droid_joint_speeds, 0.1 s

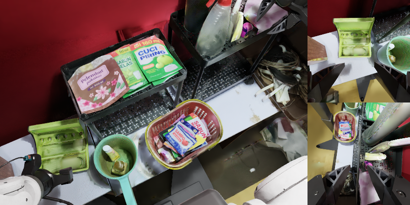R joints -105 38 80 -74 54 -31 76, 383 -480 408, 11 28 -95, 98 14 16, 45. L joints 130 57 -86 -137 -136 -8 18, 305 236 180, 33 -9 -94, -26 -96 0, 89. Camera 102 -2 907, 36 -17 -92, -42 -91 0

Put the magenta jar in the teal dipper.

[-0.78, 0.27, 0.25, 0.58, 0.31, -0.18, 0.01, 0.49, 0.00, 0.00, 0.00, 0.00, 0.00, 0.00, 0.00, 0.00]
